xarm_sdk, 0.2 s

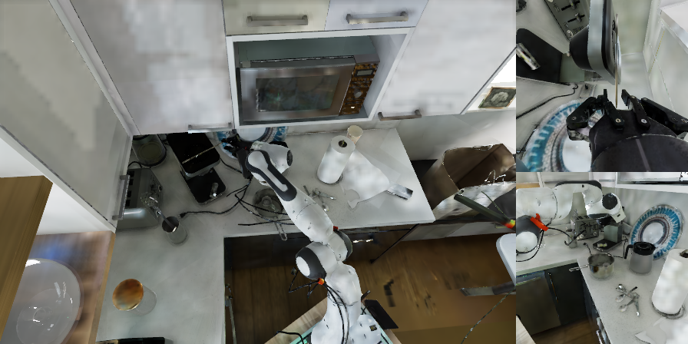R 914 -4 345, 83 47 -31, 34 2 94, 39. Camera 115 309 1439, 45 -28 -85, -53 -85 0
arm.set_servo_cartesian([914.1, -4.1, 345.3, 108.2, -8.2, 117.0])
arm.set_gripper_position(377)

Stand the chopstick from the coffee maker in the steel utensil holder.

arm.set_servo_cartesian([925.5, -4.3, 343.7, 108.2, -8.4, 116.6])
arm.set_gripper_position(380)
